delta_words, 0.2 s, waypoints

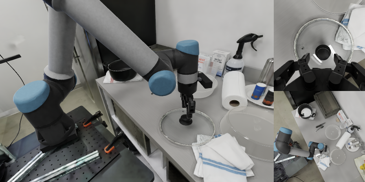R 175 443 458, 5 100 -8, -2 -8 -100, 68. Camera 545, -7 56 83, 99 12 0

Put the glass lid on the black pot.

R left 5 down 20 near 5 tipaway 0 open 1
